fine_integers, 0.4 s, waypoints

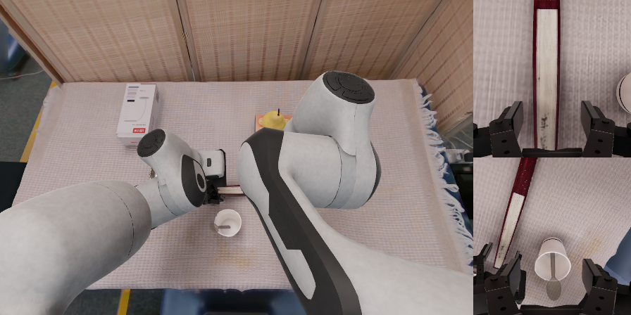R 448 -122 258, -10 20 -97, -88 -47 0, 55. L 493 18 63, 4 -35 -94, -99 -14 1, 52. Camera 238 -72 873, 41 6 -91, 9 -100 -2
44772,-12181,25752,-25794,15533,2889,5494,49273,1842,6335,21695,-18851,3864,5185

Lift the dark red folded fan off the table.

44733,-12185,25756,-25794,15533,2890,5505,50051,126,2904,21531,-18788,4149,5163
